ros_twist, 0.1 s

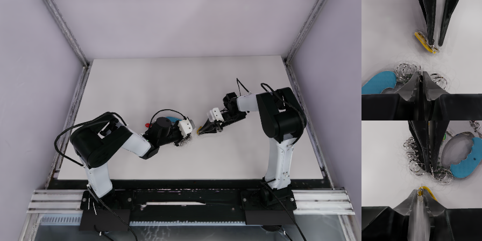R 290 -71 39, -28 92 -27, 92 34 20, 3. L 286 -11 32, 45 -80 -40, -89 -40 -20, 2. Camera -115 -1 853, 49 3 -87, 0 -100 -3

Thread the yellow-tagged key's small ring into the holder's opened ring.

right_twist: {linear: {x: 0.024, y: -0.002, z: -0.003}, angular: {x: -0.20, y: -0.10, z: 0.11}}
right_gripper: {position: 0.000}
left_twist: {linear: {x: 0.000, y: 0.000, z: 0.000}, angular: {x: 0.00, y: 0.00, z: 0.00}}
left_gripper: {position: 0.000}
